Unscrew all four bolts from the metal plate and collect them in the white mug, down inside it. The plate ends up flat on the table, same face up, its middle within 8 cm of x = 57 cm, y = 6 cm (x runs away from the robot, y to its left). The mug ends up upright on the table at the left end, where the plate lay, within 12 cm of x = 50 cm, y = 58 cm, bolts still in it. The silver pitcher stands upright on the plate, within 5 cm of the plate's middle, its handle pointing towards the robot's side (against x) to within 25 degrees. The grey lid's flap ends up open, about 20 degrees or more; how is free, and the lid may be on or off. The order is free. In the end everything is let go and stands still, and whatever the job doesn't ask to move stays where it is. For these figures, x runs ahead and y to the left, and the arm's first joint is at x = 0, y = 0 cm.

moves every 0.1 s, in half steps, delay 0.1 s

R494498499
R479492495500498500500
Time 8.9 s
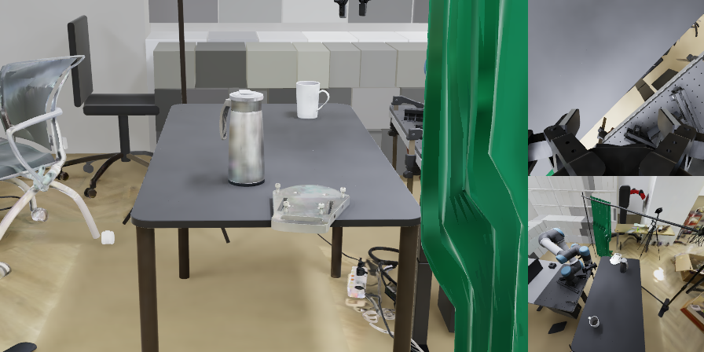C517 R565556827501600499572500570085

R453484489500494500500
R426476478500490500500
R402472464500488500500
R379474449500486500500
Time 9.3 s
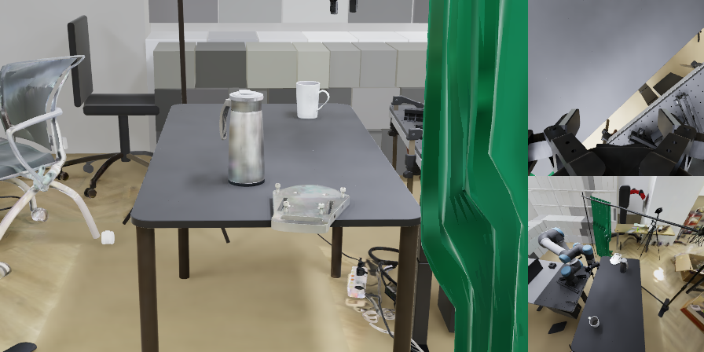C517 R556552824501600499569500573085

R356480427500484500500
R338488400500482500500
R328502368500482500500
R326520335500480500500
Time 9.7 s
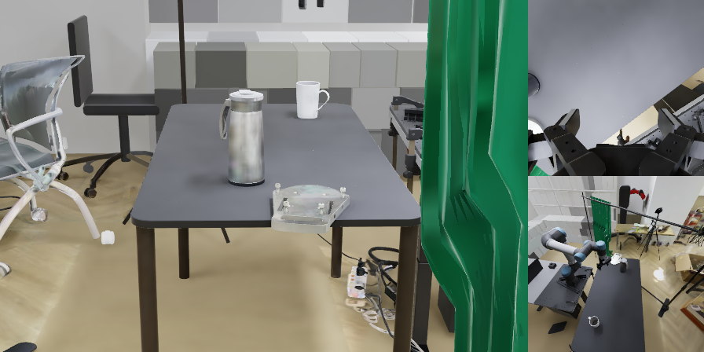C517 R533548813501600499562500578085

R329542299500478498500
R341562262500478498500
R364584232500478500500
R423562320500486500500
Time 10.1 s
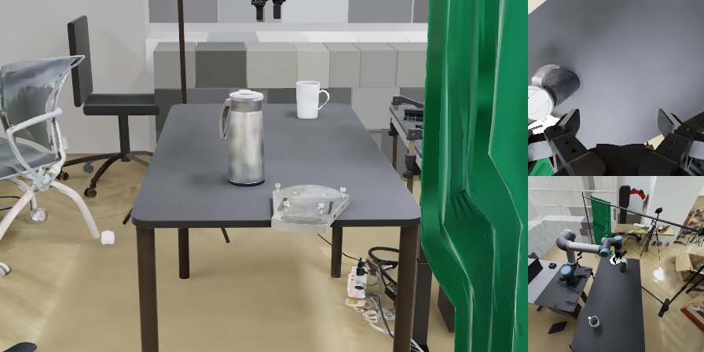C517 R499556773501600500550500587085

R444576305500484500500
R459598269502484498500
R468588294500486500500
R496596295500486500500
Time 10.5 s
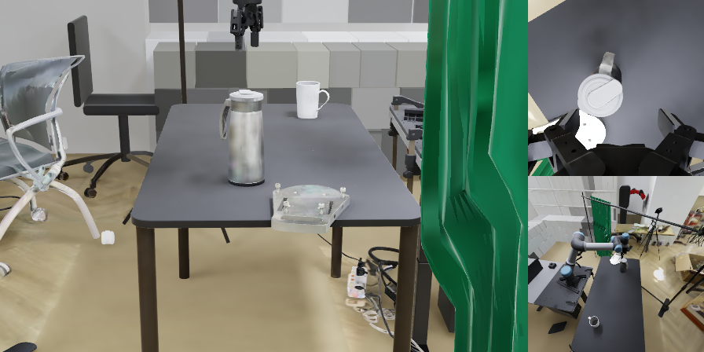C517 R487570733501600500541500591085

R518614272500484500500
R518600296502486500500
R540604308502488498500
R564616301500486500500
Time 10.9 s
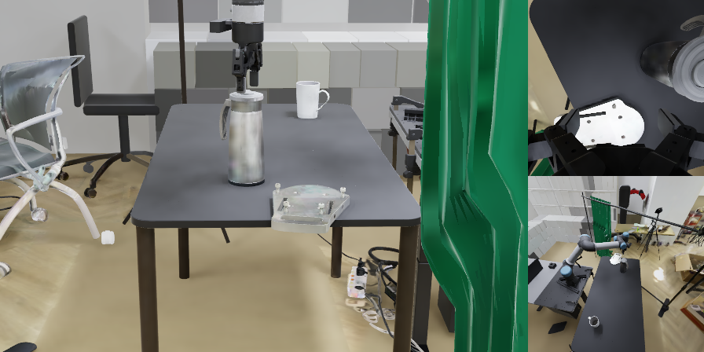C517 R489587698500600500533500595085

R558602323500488500500
R571600347500490500500
R582604349500490498500
R610630315500486498500
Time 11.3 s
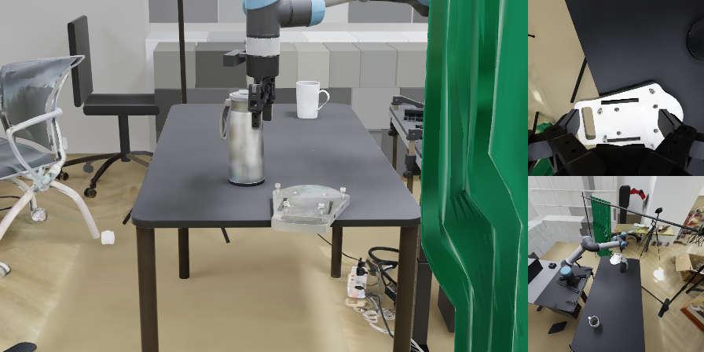C517 R499605667500600500526500597085

R600608356500488500500
R581584397502492500500
R552556439
R526528474
